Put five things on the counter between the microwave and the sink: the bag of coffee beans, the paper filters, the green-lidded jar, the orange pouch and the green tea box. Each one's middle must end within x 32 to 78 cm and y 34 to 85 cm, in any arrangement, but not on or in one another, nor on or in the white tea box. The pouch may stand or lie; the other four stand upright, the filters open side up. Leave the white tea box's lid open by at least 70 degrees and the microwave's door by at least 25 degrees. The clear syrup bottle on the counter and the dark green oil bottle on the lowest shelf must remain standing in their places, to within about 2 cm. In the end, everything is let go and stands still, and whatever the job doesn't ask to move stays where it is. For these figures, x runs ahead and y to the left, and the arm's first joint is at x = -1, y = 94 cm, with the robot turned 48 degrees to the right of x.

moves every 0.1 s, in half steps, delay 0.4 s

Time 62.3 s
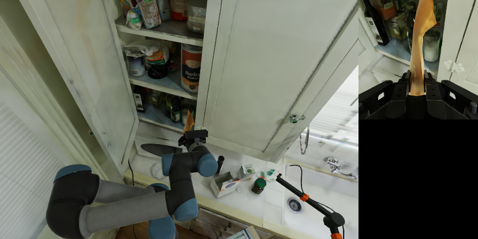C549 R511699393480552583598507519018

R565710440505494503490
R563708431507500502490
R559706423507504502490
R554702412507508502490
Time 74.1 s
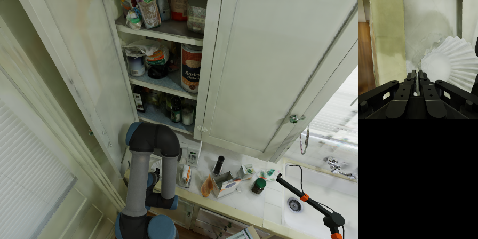C549 R464821395513588546531452582004

hold
R505488497500502498496
R508472492499504496496
R519436485498510492496
R527402477498516490496
R544364468495522487496
R558336459494528485496
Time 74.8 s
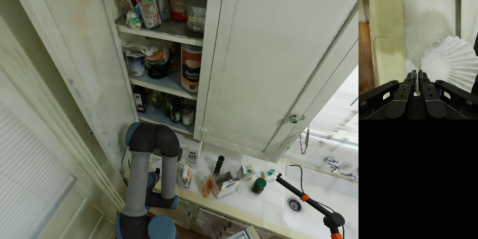C549 R464819395514588546531452582004

R576320450492530484496
R591312442492534484496
R612318437492534484496
R629326432492534485496
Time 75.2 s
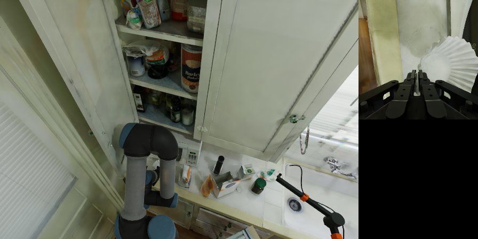C549 R467809393520588544534452581004

R649346429493534487496
R665362427493534489496
R682386427494532491496
R694406428496530493496
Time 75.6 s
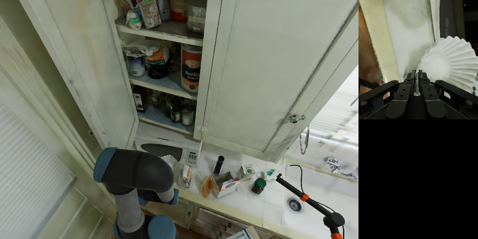C549 R480784386533587537542452577004

R702424426497526495496
R706436424499524496496
R708448419500522498496
R710456416500520500496
